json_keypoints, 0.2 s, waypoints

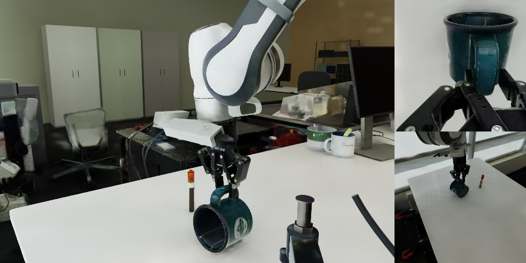R 540 86 125, 0 -14 -99, 99 14 -2, 37. Camera 12 531 408, 80 -56 -21, -57 -82 0
{"arm": {"points": [540.2, 103.0, 243.6, 512.1, 82.1, 125.3, 568.9, 90.2, 124.3]}}

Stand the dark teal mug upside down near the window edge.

{"arm": {"points": [541.2, 73.9, 243.3, 510.0, 81.6, 124.1, 567.2, 90.0, 123.7]}}
